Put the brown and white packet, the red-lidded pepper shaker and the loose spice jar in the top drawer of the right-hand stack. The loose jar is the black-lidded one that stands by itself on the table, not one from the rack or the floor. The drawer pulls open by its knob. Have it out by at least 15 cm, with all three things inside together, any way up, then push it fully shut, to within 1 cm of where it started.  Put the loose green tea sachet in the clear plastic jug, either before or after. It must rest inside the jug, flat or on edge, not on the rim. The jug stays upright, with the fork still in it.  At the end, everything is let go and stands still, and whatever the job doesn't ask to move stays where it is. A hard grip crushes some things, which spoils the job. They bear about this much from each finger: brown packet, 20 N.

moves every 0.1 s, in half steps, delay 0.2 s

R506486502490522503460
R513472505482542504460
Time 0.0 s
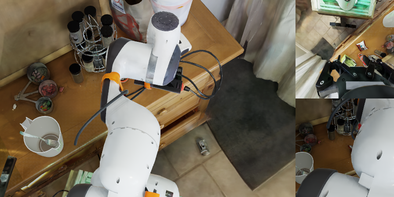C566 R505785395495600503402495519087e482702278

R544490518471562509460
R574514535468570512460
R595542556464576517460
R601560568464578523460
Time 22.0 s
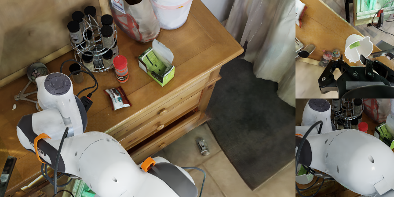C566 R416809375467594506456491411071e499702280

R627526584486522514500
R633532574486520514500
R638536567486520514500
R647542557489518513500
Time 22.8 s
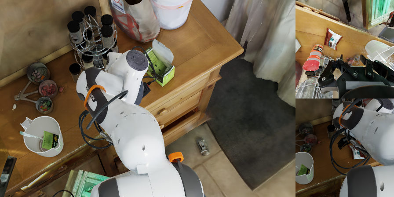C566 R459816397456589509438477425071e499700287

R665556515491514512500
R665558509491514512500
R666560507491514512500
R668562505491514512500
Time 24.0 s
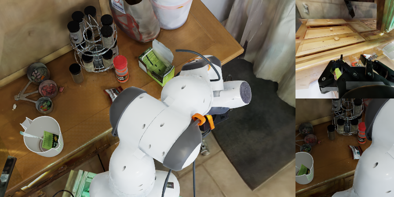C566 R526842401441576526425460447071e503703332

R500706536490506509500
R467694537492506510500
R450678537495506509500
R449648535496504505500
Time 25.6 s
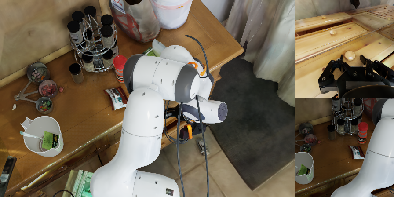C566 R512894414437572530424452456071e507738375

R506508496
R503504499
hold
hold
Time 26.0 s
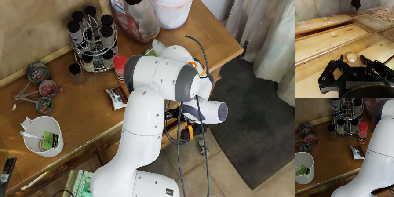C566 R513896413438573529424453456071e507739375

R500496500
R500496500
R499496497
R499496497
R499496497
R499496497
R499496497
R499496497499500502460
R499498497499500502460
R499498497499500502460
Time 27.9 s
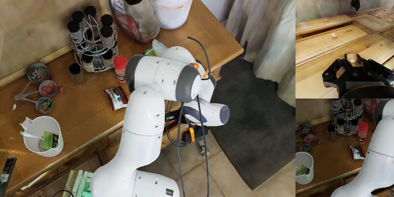C566 R516896408438573529424453456043e510739375

R585498377
R581498381
R579498386
R579496388
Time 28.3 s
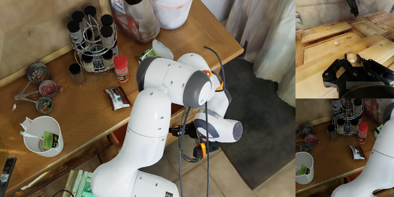C566 R528896391438573529424453456043e517739372

R578496390e561510471
R578496390e564512470
R569496404
R560496415
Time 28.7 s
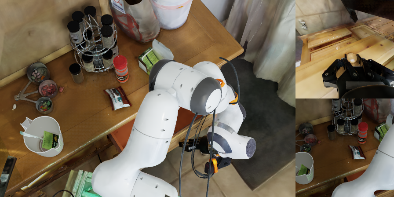C566 R538896376438573529423453456043e525741369

R541496447
R525496473
R512496490
R507496498
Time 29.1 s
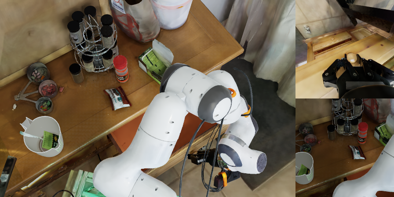C566 R545896365439573530423453457043e531741366

R507496498
R507496498
R507496498
R507496498
R506496500
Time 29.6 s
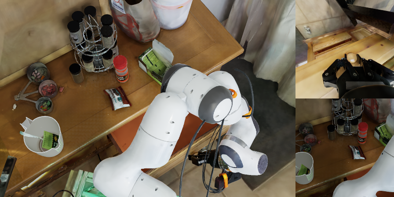C566 R545896365439573530423453457043e531742365

R504496501
R503496503
R502496505
R502496505
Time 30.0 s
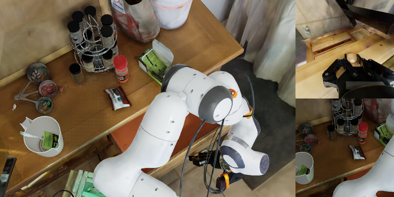C566 R545896364438573529424452456043e531743366

R502498505
R502498505
R502498505
R502496505502502501523
R502496505502502501523
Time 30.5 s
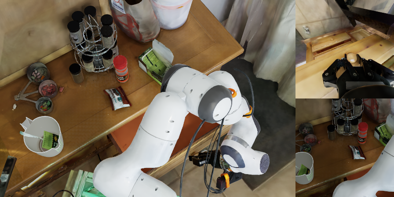C566 R545896364437573528424452456043e531743366

R502496505502502501523
R494500500500502500514
R498486487497502501505
R510468478
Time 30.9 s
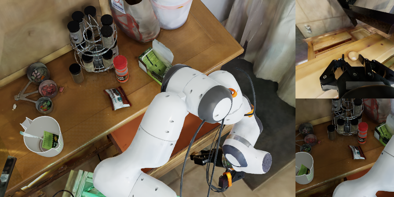C566 R548894366438573530424454455066e531742365

R514430478
R514398484
R489364502499502497516
R463340519498502493516
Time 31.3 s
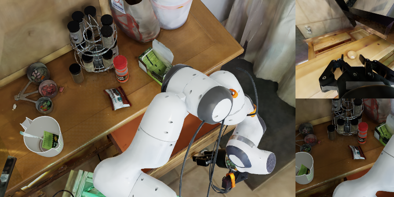C566 R551888363438573528424452455066e529737363

R420342544496502488513e379326386
R387352561496500482500e365322349
R363372572496500477500
R351384576496500475500
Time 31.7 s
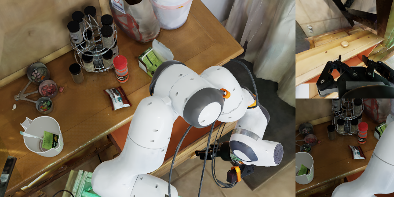C566 R548867367441576526423454456082e518719352

R347390577498500476500
R349390575500502477500
R356388575503502475500
R361388578505502474500
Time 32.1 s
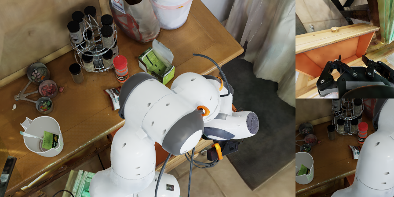C566 R529852379449584518419461456082e504702327

R366388581508502473500
R372394583506502472500
R380402584504500472500
R390410586502500471500
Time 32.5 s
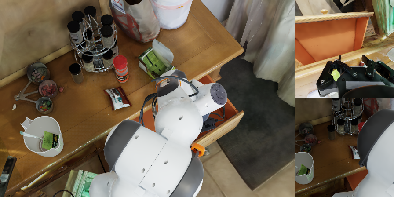C566 R508835392459590517416470455082e500698301

R399416591499498472500
R403418599499498474500
R406420608498498476500
R404422614496496477500
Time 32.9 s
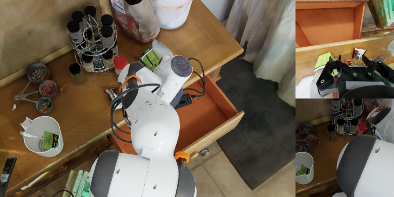C566 R492820405472594518413483453082e494698293

R407432617493494478500
R412442619492494480500
R430482600492494480500
R445520582490494480500
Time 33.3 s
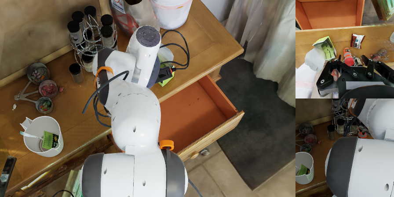C566 R479805420483597519413494451082e490697298

R464538553490494486500
R474538531492496493500
R482528519494498498500
R484520514
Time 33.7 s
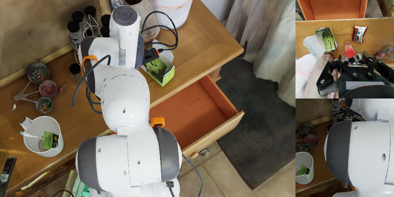C566 R474805429491598517414500450082e488697306

R486514510
R484514509
R487514508
R489512507
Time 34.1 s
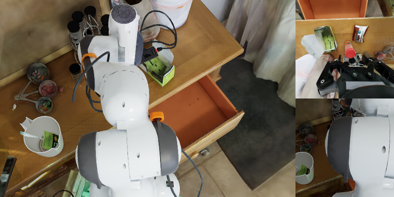C566 R474806430491598516414500450082e488697309

R494508506
R499504504
hold
hold
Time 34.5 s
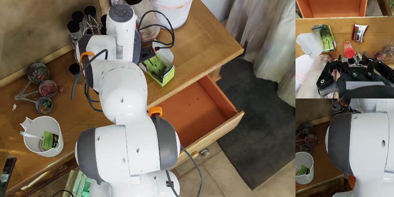C566 R472808431491599514414499449082e488697311

hold
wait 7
R501520498
R503540499
R502560501
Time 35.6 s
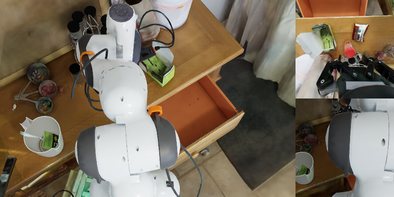C566 R472808431491598515414500449082e487697312

R501576503
R499578508
R496576511
R496554511
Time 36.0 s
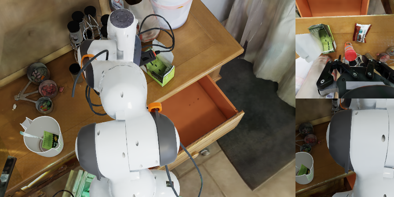C566 R473815431491598516414500450082e487697315

R495534509
R496518505
R496508505
R499506504
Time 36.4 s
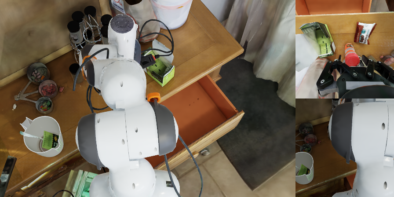C566 R472821432491598515414500450082e487698320

R499506504
R499506504
R499506504
R499506504
R499504504
R499500504
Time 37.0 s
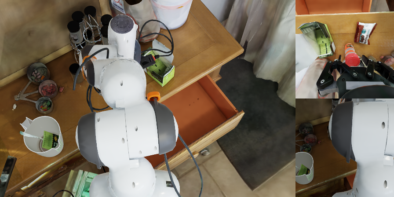C566 R472822432491598515414500450082e487698320

R497498503
hold
hold
hold
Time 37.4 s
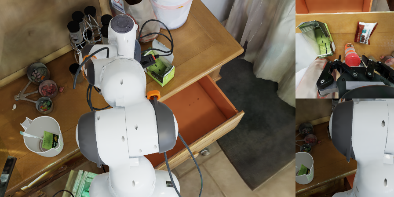C566 R472822432491598515414500449082e487698321

hold
hold
R501500498498500499460
R501500498498500499460
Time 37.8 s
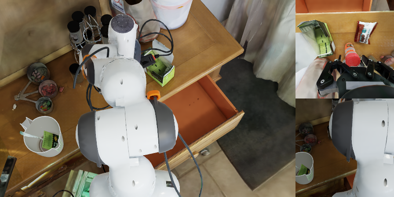C566 R472822432491598515414500449082e487698321

R501500498498500499460
R501500498498500499462
R501500498498500499473
R501502496498500499478
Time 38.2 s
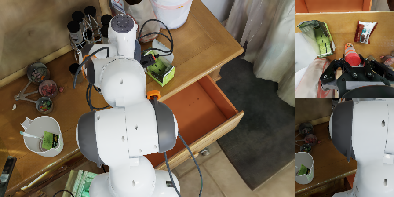C566 R472822432491598515414500449053e487698321

R510480489498500499478
R519458482498500499478
R555448454
R588442428
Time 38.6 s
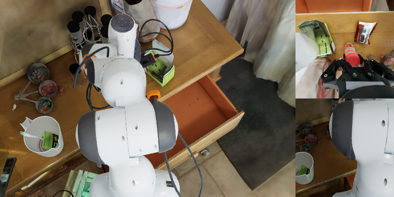C566 R472822432491599514414499449053e487698319

R617442400
R631446377
R635452368
R636456366505498498490
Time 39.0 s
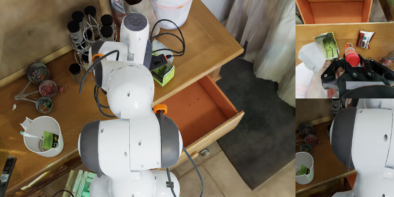C566 R487815424490599512414498450053e489697309

R642468377506498496490
R650480390506498496490
R656504420506498496490
R659524447
